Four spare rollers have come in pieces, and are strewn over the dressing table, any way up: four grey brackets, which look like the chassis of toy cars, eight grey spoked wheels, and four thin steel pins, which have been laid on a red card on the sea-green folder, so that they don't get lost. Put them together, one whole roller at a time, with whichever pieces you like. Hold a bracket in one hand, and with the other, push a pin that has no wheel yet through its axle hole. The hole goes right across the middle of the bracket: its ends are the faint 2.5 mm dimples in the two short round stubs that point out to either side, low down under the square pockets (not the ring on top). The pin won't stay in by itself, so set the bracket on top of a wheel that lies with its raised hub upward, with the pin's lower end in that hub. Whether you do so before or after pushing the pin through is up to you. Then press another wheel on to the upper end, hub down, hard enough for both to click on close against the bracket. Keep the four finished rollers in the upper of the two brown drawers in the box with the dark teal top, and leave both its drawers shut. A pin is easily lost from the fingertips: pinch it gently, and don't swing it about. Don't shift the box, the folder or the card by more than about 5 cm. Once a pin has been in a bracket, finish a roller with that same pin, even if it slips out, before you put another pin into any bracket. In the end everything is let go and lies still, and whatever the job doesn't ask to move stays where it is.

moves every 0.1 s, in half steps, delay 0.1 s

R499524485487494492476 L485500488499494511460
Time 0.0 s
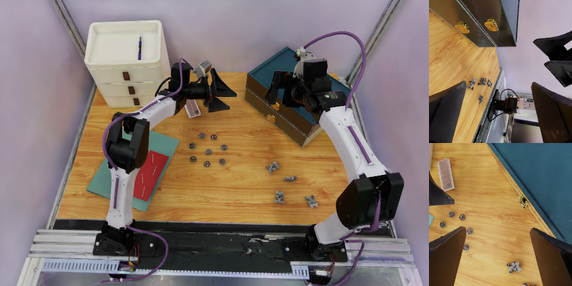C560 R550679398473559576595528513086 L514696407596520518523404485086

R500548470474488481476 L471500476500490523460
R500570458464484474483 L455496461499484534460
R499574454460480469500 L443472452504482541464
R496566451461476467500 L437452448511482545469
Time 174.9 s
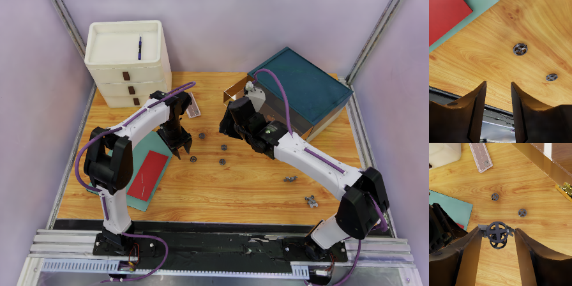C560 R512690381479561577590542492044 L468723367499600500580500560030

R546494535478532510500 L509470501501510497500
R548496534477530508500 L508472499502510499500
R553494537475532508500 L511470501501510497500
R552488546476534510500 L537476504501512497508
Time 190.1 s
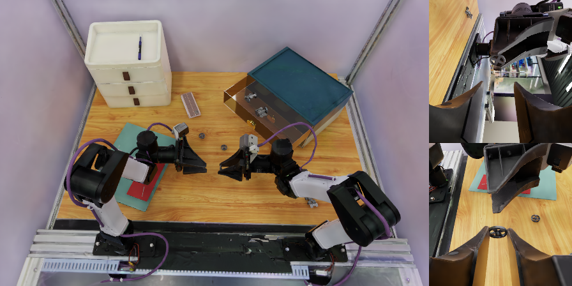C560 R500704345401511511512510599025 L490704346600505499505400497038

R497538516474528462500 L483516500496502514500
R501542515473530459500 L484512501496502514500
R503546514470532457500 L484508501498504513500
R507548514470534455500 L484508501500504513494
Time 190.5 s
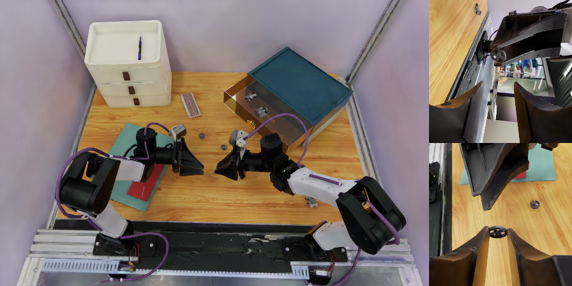C560 R498707347406529520526520595025 L488706346599512499512401498038

R507546514469534458500 L483510500498504513494
R509546514468534456500 L480510498498504513488
R508550512466534457500 L480510498499504515488
R510556509463534455500 L478508499499502515488
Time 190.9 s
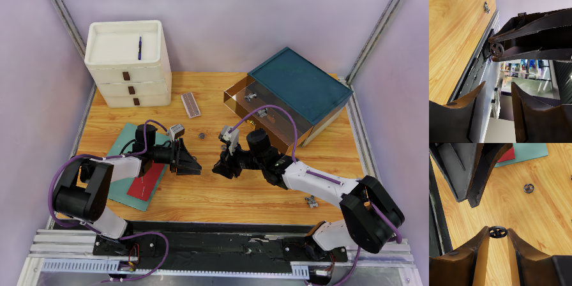C560 R496710350417548528543525587025 L486707346598518498518402497025

R511556509463534455500 L478508497500502517488
R513554508463534455500 L475512496498500520490
R513550506463534455500 L472512497499502522494
R512548504464534457500 L467512497498502526500
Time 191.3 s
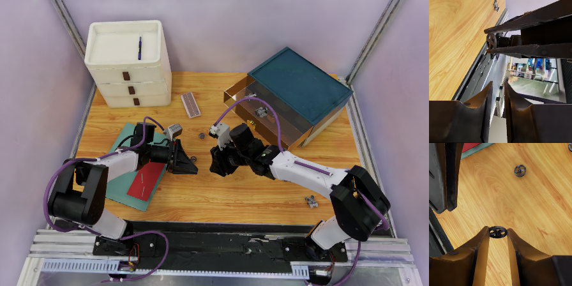C560 R495715352432567530560528575025 L483709346596527498527404497012

R513548502464534457500 L465514495499502528500
R515546499464534457500 L456518490497502535500
R516546499463534455500 L449522486497502539500
R518544496463532455500 L440524487497502547500
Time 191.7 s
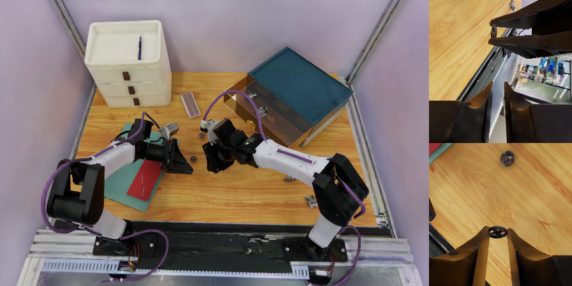C560 R493720355449582527575526560025 L477711346591541499541409496012

R519544493463532455500 L433526485499502553500
R522544490463532454500 L429528484498502556500
R523542488463532454500 L424528482499502558500
R523540486463532454500 L423528484499502559500
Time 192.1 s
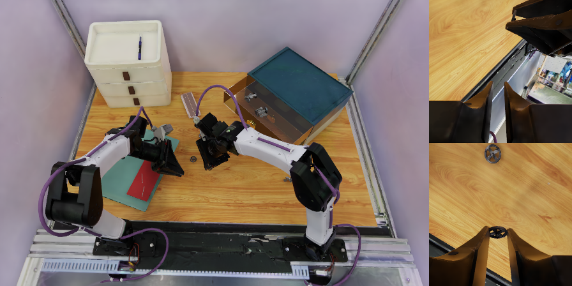C560 R491724357468593520587521545025 L468715346578563500562422494012

R526538485463532454500 L421526485497502560500
R530538481462532452500 L420526488497502560500
R533538478460532450500 L418524490497500560500
R535544473467522461500 L418526490500500561500
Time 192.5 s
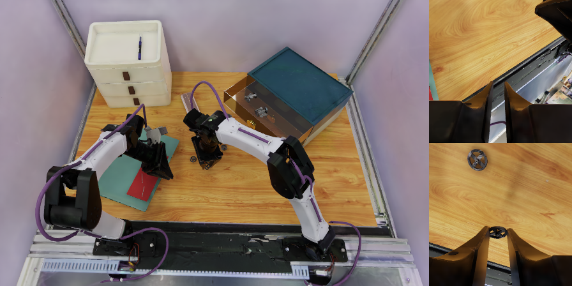C560 R489728359486599509595511529025 L458720344558582500581443493012

R540548469477514470500 L418524490500500561500
R542548469483508476500 L420522494502500561500
R534548476488504483500 L420524496500500561500
R529544479490502484500 L444516496499500545500
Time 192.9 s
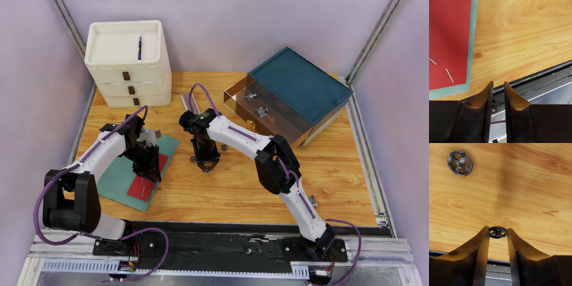C560 R490733358494600503597505523025 L445725344530595502595470492012

R529546479491502486500 L451516494500500542500
R524540483492500488500 L456518494499500539500
R523536486492500490500 L457522492499500539500
R521530486494500489500 L469518490497498528500
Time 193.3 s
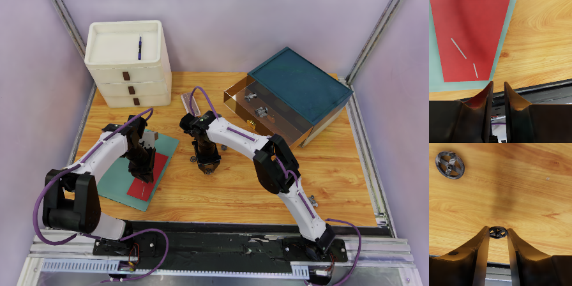C560 R491735358495600502597505523025 L440727344515599504598486490012

R523530486494500489500 L473520490496496527500
R524530483492500488500 L478520493497494522500
R526532483492500488500 L482522496497494522500
R526530483492500488500 L483524493497494522500
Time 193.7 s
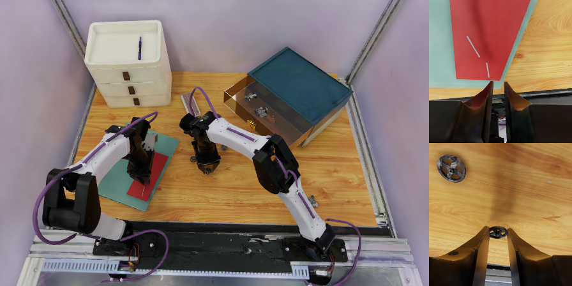C560 R490736358495600503597505523025 L437729343505600504599496490012

R524530483492500488500 L484524495496496520500
R524530483492500488500 L483526493495496521500
R524530483492500488500 L485524493494494519500
R524528483492500490500 L489520493494494515500
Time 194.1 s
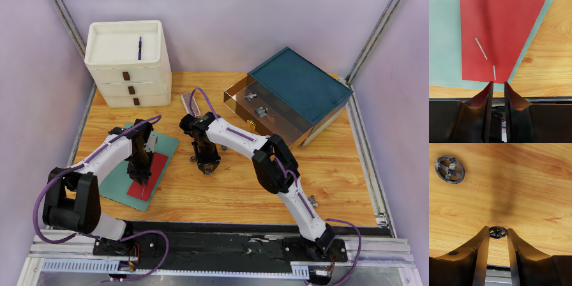C560 R490737358495600502597504523025 L435731343497600505599503489012

R524526483492500490500 L493516492495494510500
R524524483492500490500 L495512493494494508500
R523520486495500491500 L497512492494496506500
R516512490495500493500 L497510492494496506500
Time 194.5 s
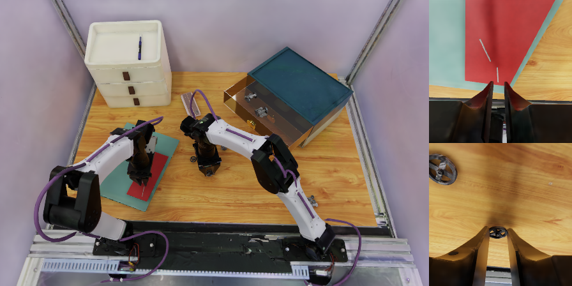C560 R492739357497600500597503522025 L434731344494600505599506490012

R511508494 L497510492493496505500
R504500499 L498506494495496504500
L498502494
hold
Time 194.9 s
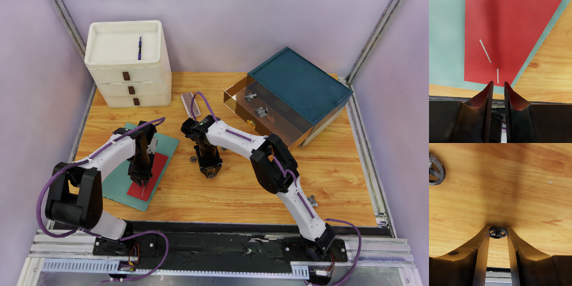C560 R493740356499600499597501522025 L434733343492600503599508492012

hold
hold
hold
R501498502500500500514 L497514497
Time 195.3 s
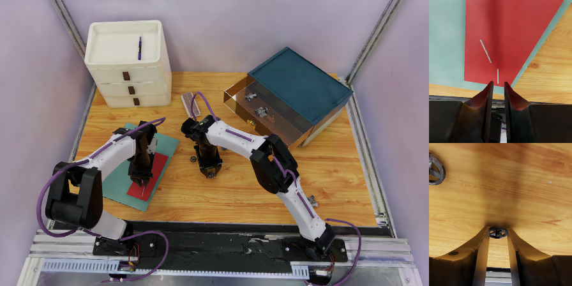C560 R493740356499600499597501522025 L434733343492600503599508492012

R501498502500500500512 L494526496499502498500
R501500502500500500510 L494528496
L497526503
L500520513
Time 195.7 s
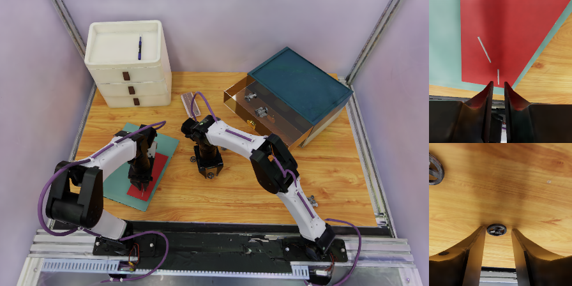C560 R493740356499600499597501522036 L433736340491600500599509492012

R499492503 L501518515505502496500
R499486503 L499516511
R499480503 L499512511
R499476503 L499510511
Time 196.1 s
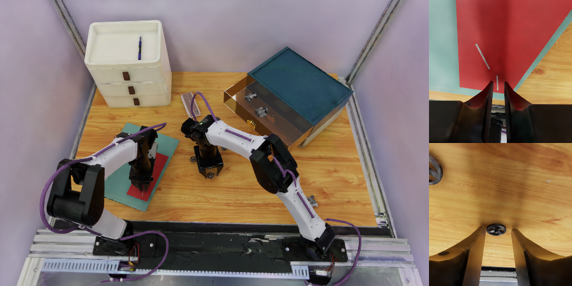C560 R493740356500600499597500522036 L434738341491600501599509492012

R499472503 L499510509
R497474503 L499510509
R497478503 L498508507
R495480504 L498506507
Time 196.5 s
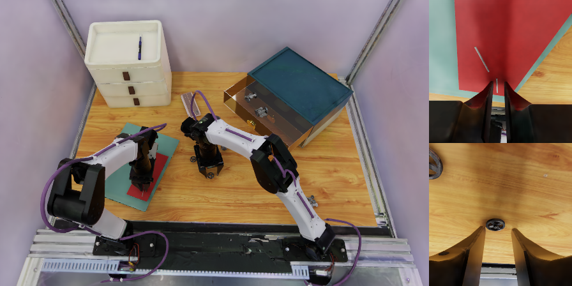C560 R493738355500600498597500522036 L434738341492600501599509492012

R497484503 L498506507
R495484504 L498506507
R496484506 L498506507
R495486504 L498506507
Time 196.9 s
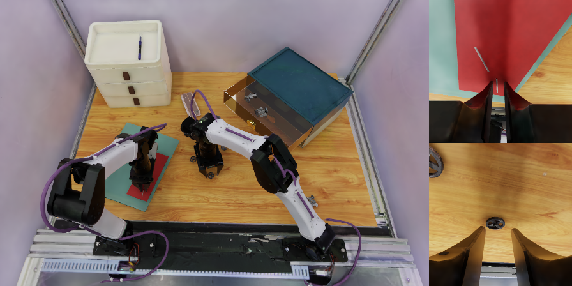C560 R494738355501600498597500522036 L434738341492600501599508492012

R495486504 L498504507
R495488504 L498504507
R495488504 L498504507
R495488504 L498504507
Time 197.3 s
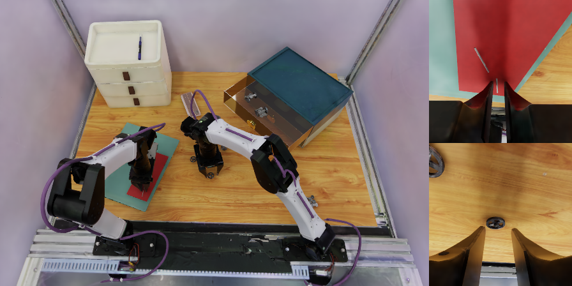C560 R493738355500600498597500522036 L434739341493600501599507491012

R496488501 L498504507
R496490501 L498504507
R496490501 L498504507
R498492501 L498504507
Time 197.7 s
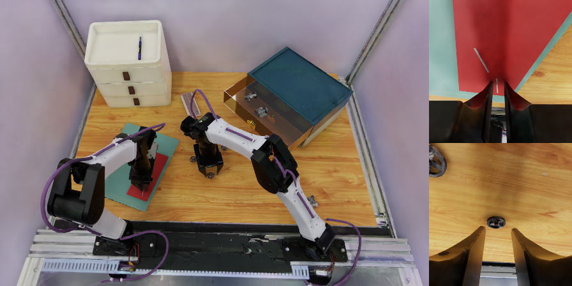C560 R493737356500600499597500522036 L434739341493600501599507491012

R500496500 L498504507
L498504507
L498504507
L498504507
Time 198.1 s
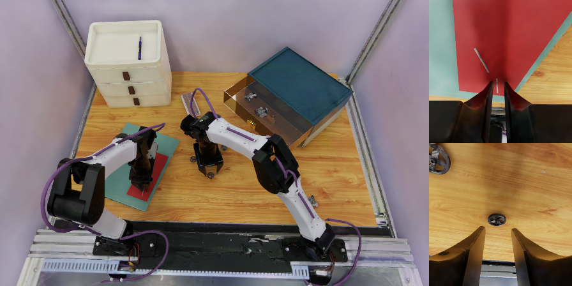C560 R493736356499600500597501522036 L434739341494600501599507491012

L498504507
L498504507
L498504507
L498504507
L498504507
L498504507
R502494495508502510494 L498504507
R504484492515504520494 L498506507
R507474491524506532488 L498506507503500501495
R494464502530508543488 L498506507503500501495
R482464510533508548488 L498506507503500501494
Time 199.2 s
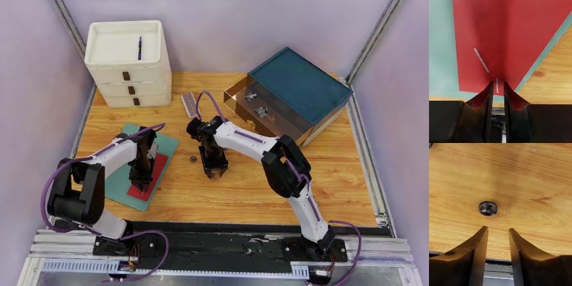C560 R498732351491599506597507522023 L434739341494600501599506491006

R477472512534510550493 L498506507503498501495
R479478514532510550500 L498506507
R479476514532510550500 L496506506
R478470516533510552500 L496506506
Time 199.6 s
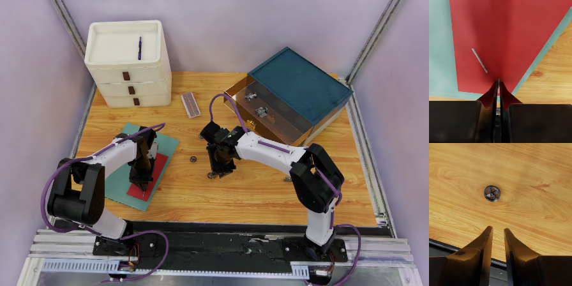C560 R499728349472594520595524521017 L434739341494600501599506490000

R474464517535510551500 L496506506
R474470517528510545500 L498492505503498503504
R473476520523508536500 L498478505
R473484520519506530500 L505448507
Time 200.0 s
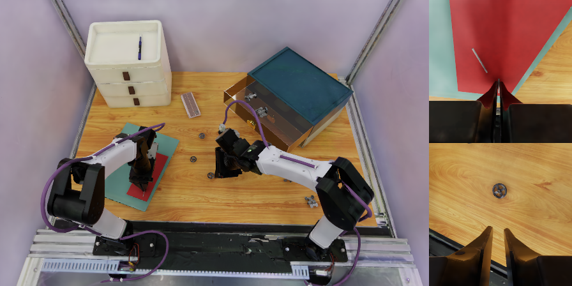C560 R499723349456583534589539522017 L434739341494600501599506491000

R478490516514504523500 L510420511
R483494512510504518500 L512410511
R485492512510504518500 L537416515504492486500
R486490509511504519500 L560430507500486470500
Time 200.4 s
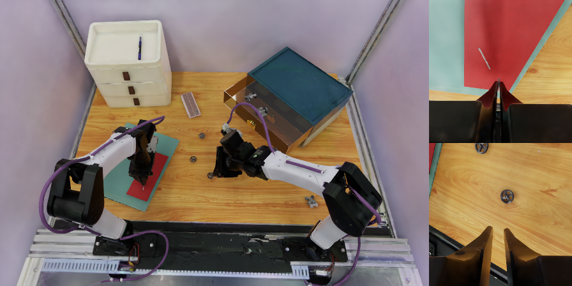C560 R498721350450578538587544523017 L435731346494600505599506491000

R489492506512504521500 L584442511498480456500
R489490506512504521500 L601450518499478448500
R486492509510504518500 L582458512498480458500
R486490509510504518500 L586464517498480456500
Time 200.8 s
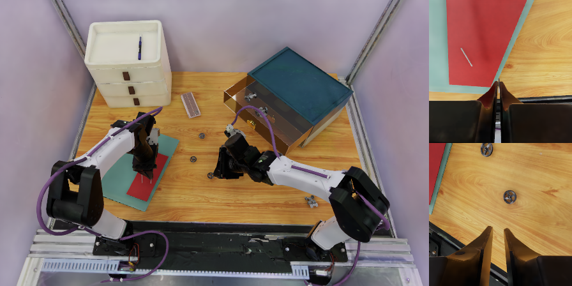C560 R499720349446573542584548524017 L444727349512599506599488498000

R486490509511502519500 L595466524498480452500
R490494508508502516500 L582466524501484460500
R490492508510502518500 L591462530503482454500
R488490508510504518500 L599458536504482450500
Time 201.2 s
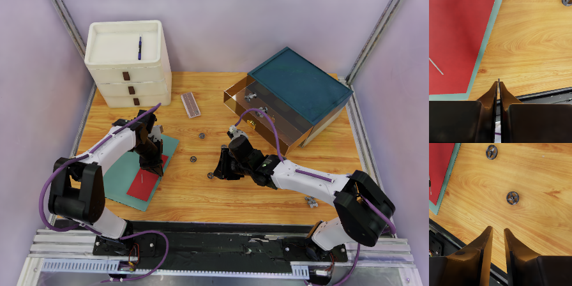C560 R498719349443569545582552525017 L452727352527596507596473506000

R490494508510504516500 L586460529502484457500
R488494508506502513500 L593462529501484453500
R487496511506502511500 L600460531501482449500
R489500510505502507500 L586462523502486457500
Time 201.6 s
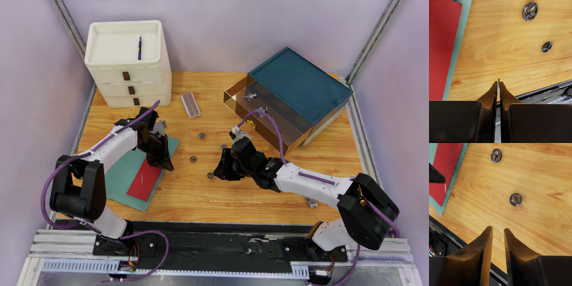C560 R498718349441565547580554526017 L462725357543589513589455512000

R490502508503502508500 L592464521501486453500
R490504508502502506500 L597462524499484449500
R492504507 L605462529499484443500
R494504506 L610458532499484441500
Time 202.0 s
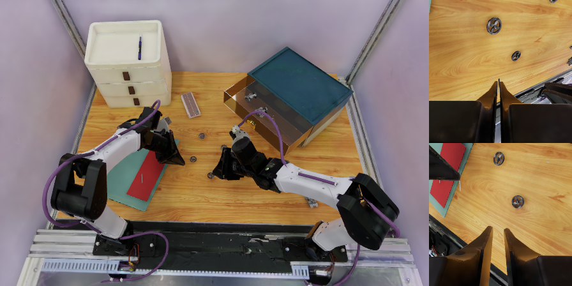C560 R498717349439563548579556526017 L473724361558580519578440518000

R498506505 L607454533499484443500
R499510503 L597450530501486447500
R502512499 L578450524502490457500
R502510499 L565452505503494465500
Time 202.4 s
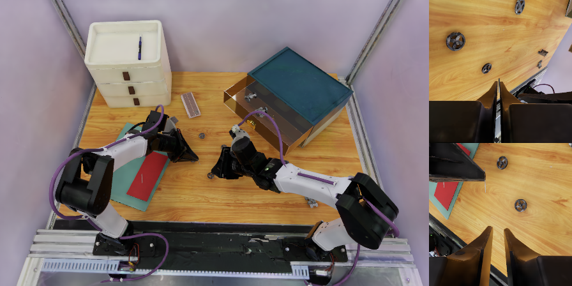C560 R497717350439562548578557526017 L484723366570567525562425523001

R501504497 L556456491502498474500
L550460479499500479500
L543458479500502483500
L538454483501500485500
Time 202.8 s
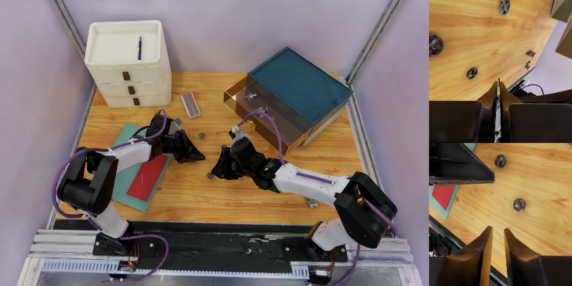C560 R497718350439563548578556526017 L489723365574562526557422525000

L534454482503500484500
L534452482504500486500
L532452483506500485500
L530452488506500487500
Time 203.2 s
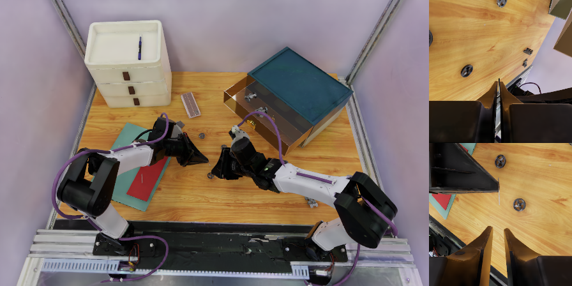C560 R497718350439563548578556526017 L491723362576560526555420526000

L525454492505500490500
L520456497506502492500
L518456498506502492500
L518456498506502492500
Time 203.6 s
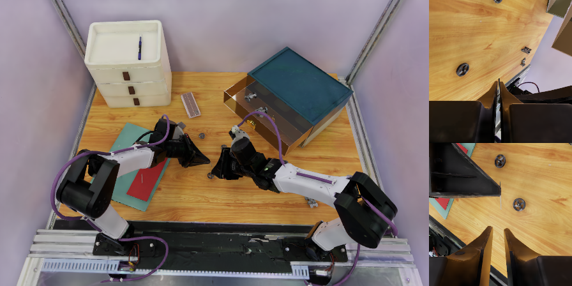C560 R497718350439563548579556526017 L492723362576560526554420526000

L518456498506502492500
L516460499506502492500
L511470502504502494500
L506482504
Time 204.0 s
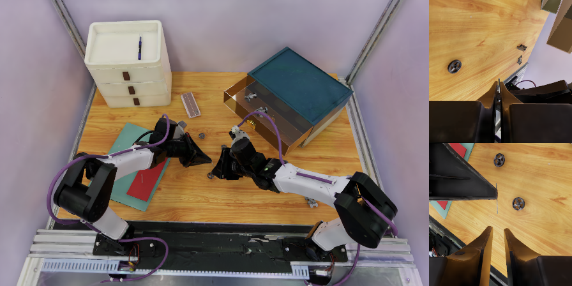C560 R497718349439564548579556525017 L494718361578557527552418524000

L503490503
L502496499
hold
hold
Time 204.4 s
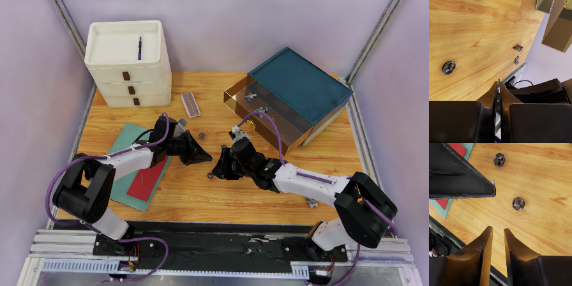C560 R497718349439564548579556525017 L494717362578556528551417523001

hold
hold
hold
hold
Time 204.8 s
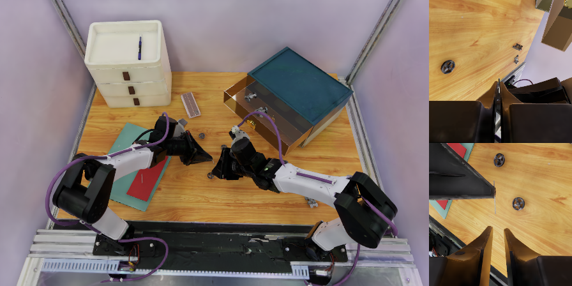C560 R497718349439564548579556525017 L494717361578556527551417523001

L504504488496500499500
L508506480495502498500
L509506478495502498500
L509506476
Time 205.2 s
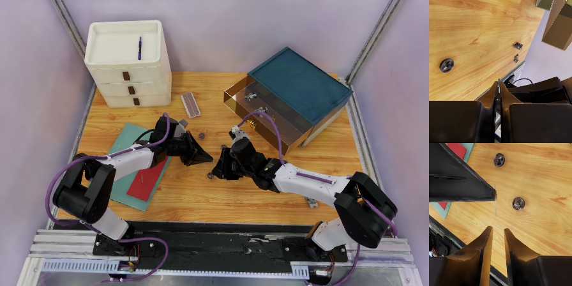C560 R497718349439564548579556525017 L495717360579556525551417524001

L506508475
L504508475497500499500
L502508476
L502508480
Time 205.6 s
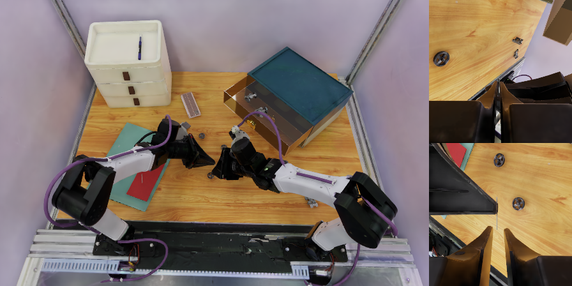C560 R497718349439564548579556525017 L497716357580556523550417525001

L503508478
L501508485
L497510492
L494512500
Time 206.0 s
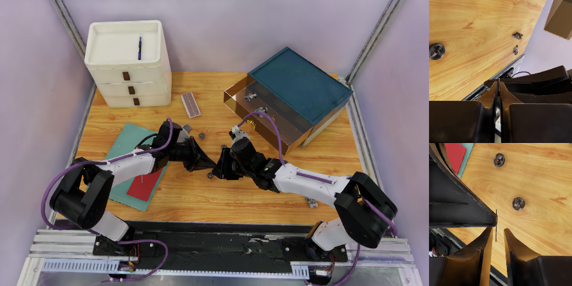C560 R497718349439564548579556525017 L498716354581555522550417525001

L494514500
L494514500
L494514500
L494512500
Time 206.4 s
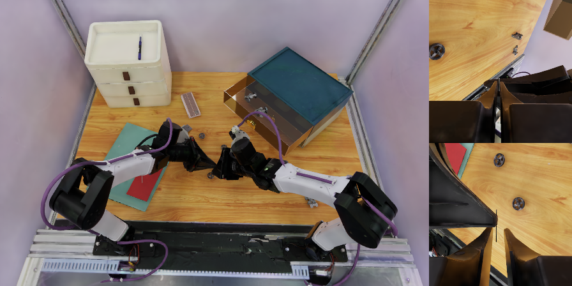C560 R497718349439564548579556525017 L497717354580555523550417526001

L497504503
hold
hold
hold
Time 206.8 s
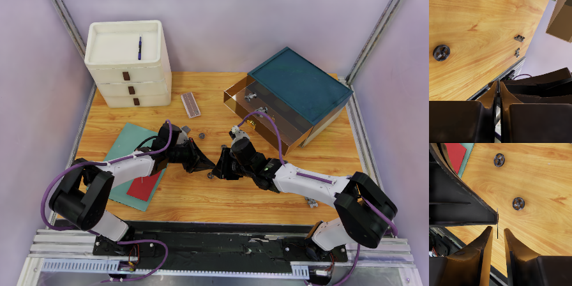C560 R497718349439564548579556525017 L497717355579556524550417525001

hold
hold
R501498502501500502494
R501498502501500502494
R500498500501500502492
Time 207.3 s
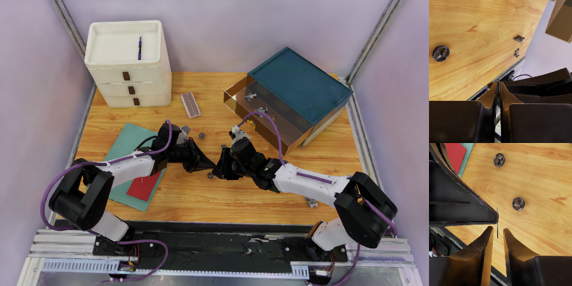C560 R497718349439564548579556525011 L497717355580555525550417525001

R500498500501500502493
R500498500501500502494
hold
hold
